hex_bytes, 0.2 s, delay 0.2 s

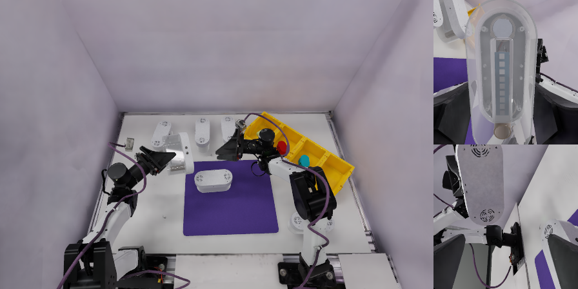R 3 788 472, -100 1 10, 4 94 33, 94. L -179 742 434, 64 0 77, 31 -92 -25, 61. Camera 989, -1 84 55, 100 1 0

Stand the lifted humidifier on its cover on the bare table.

7C183481D78F72370D00084372A6BB9557A38ECC87
